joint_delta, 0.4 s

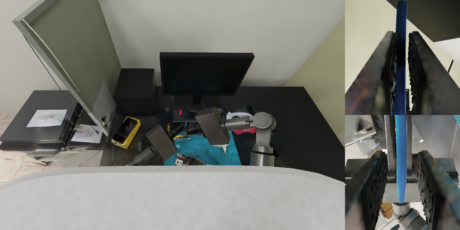R joints 110 -96 -83 -98 43 102 44, 400 -74 274, 21 75 -63, -46 -49 -74, 21. L joints -81 -94 140 -76 12 -25 -132, 441 -52 238, 59 -79 15, 45 48 75, 7. Torso joints 371. Base. Camera 63 0 909, 56 0 -83, 0 -100 0

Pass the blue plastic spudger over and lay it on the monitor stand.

R500500500500500500500501 L500500500500500500500495 B500500478
